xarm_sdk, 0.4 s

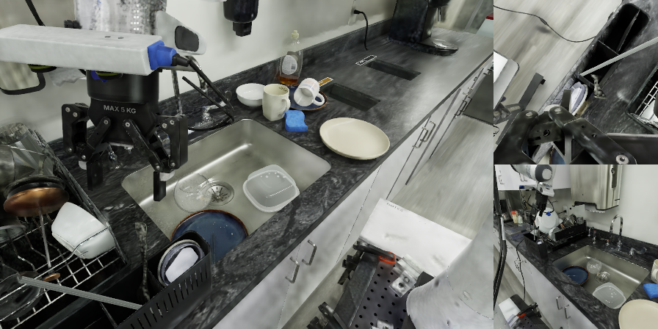R 456 340 302, -20 37 -91, 88 47 0, 81. Camera 194 445 565, 45 -61 -66, -79 -62 3
arm.set_servo_cartesian([456.0, 340.1, 302.4, -179.7, -24.7, 118.1])
arm.set_gripper_position(782)

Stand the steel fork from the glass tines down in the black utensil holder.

arm.set_servo_cartesian([456.5, 333.6, 322.1, -179.8, -24.2, 117.1])
arm.set_gripper_position(850)
